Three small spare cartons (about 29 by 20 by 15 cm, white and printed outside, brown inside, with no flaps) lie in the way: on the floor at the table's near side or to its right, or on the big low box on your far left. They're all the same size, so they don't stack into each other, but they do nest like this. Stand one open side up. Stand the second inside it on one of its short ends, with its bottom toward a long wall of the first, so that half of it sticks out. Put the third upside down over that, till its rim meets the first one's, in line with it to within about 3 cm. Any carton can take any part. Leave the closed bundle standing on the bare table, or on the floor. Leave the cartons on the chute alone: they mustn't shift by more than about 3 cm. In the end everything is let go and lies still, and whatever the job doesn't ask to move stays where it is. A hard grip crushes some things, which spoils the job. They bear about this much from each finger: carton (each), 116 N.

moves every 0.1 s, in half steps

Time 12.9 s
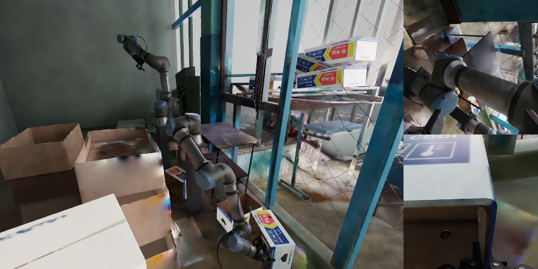C519 R603767449581557512515501401006 L360501766571567478568427497088

R500466500
R500466500
R500468500
R501466499
R500474500
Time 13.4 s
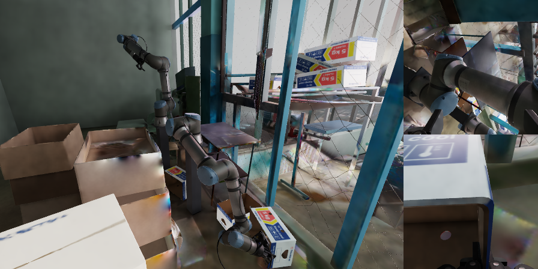C519 R603760449581557512515501401006 L360501766571567478568427497088

R500484500
hold
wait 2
R500496497
R498486490497500503495
R497470480496500504495
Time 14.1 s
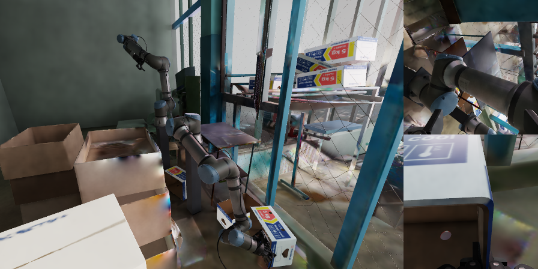C519 R603757448581558512515500401006 L360501766571567478568427497088

R494454472493498507495
R488438466494496509495
R482422466492496511495
R474406466492496511495
R466394472490494513495
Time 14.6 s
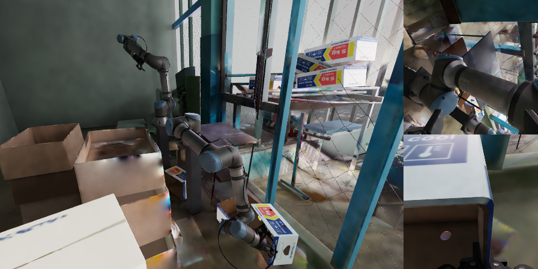C519 R601743442576564510517496402006 L360501766571567478568427497088

R453382480490492516495
R440374493489490517495
R428366505490490519495
R417362520492488517495
R406362537492488517495
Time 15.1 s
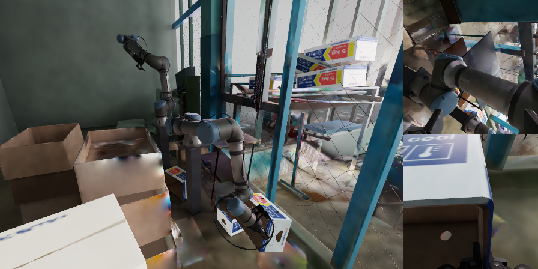C519 R585711442565575511527491404006 L360501766571567478568427497088

R396366553492486517495
R389372568493486519495
R385380581495484517495
R384390588495486514495
R386404595495486514495
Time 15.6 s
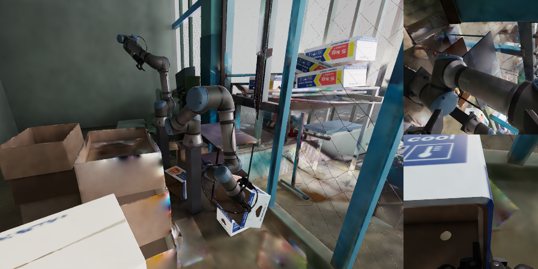C519 R559683459553584514539491408006 L360501766571567478568427497088

R391416595497486514495
R401430594499486513495
R412444585499488510495
R428458575499492507495
R447470555500494506495
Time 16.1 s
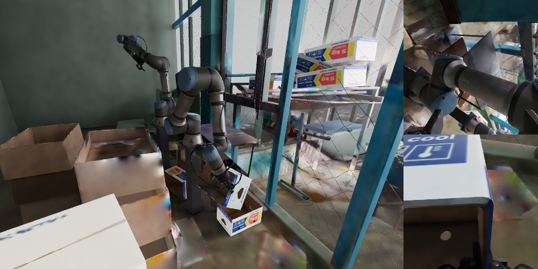C519 R539669479544588517548493412006 L360501766571567478568427497088

R467482535
R485492513
R494500503
hold
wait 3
R503496503499496501495
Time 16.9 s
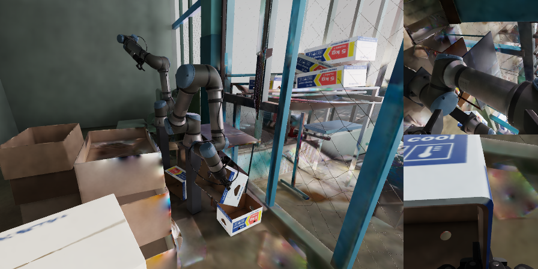C519 R536667482543588518549493413006 L360501766571567478568427497088

R516484512494488503495
R536464523487476507495
R552444539480464509495
R566426553475452509495
R570414568470444510495
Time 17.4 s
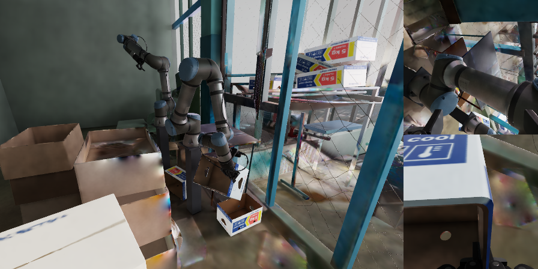C519 R544658488535592516566488426006 L360501766571567478568427497088

R574404582465436510495
R569396595461430512495
R564392604458424509495
R553392609455422506495
R540396611455420504495
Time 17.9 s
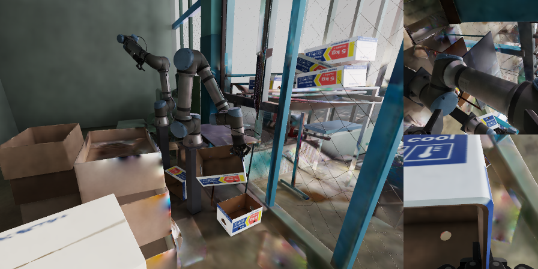C519 R560635509522597502595479478006 L360501766571567478568427497088

R530402607455420501495
R520408600456422499495
R513418590456426496495
R507428582457430495495
R505442569462436494495
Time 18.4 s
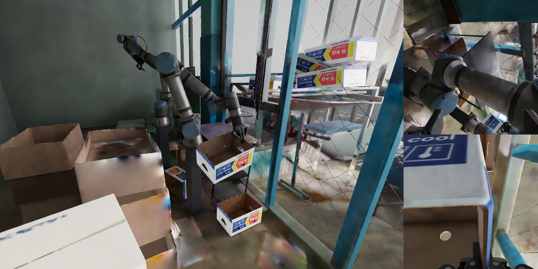C519 R565613533530594481586483549006 L360501766571567478568427497088

R502452558466444492495
R502460547472452492495
R502470538476462493495
R502478527483472495495
R502490516489482497495
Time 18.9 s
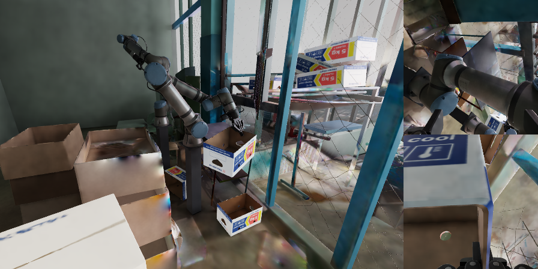C519 R565605542542587474564491576006 L360501766571567478568427497088

R500496506496492499495
hold
hold
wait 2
R503500506
R513500521500494500495
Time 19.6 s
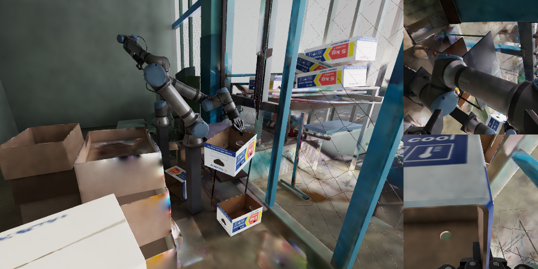C519 R565605543543587474563492577006 L360501766571567478568427497088

R525498546499488501495
R538496573497480500495
R546494600497476500495
R549494622497470500495
R548492646497466500495
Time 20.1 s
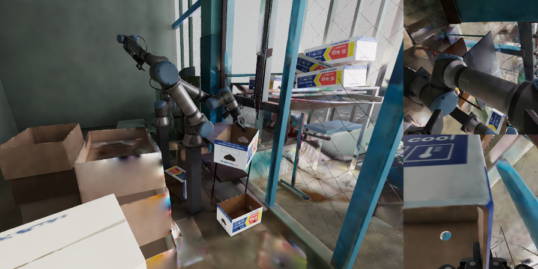C519 R574605564546587481548494588006 L360501766571567478568427497088

R538494665494462500495
R526494683494460500495
R509494695496458499495
R492494704496456499495
R474496706496456496495
